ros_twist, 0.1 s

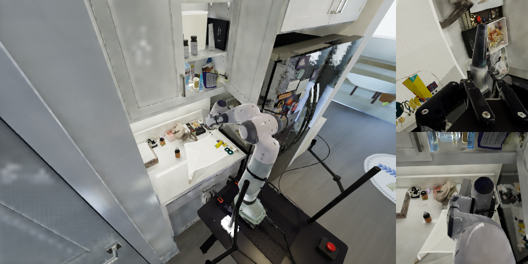R 603 -212 221, 47 -14 -87, 75 -45 48, 29. Camera -170 600 1099, 56 -49 -66, -66 -75 0

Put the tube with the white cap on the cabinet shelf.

twist: {linear: {x: -0.052, y: 0.093, z: 0.222}, angular: {x: 0.01, y: -0.13, z: 0.25}}
gripper: {position: 0.000}
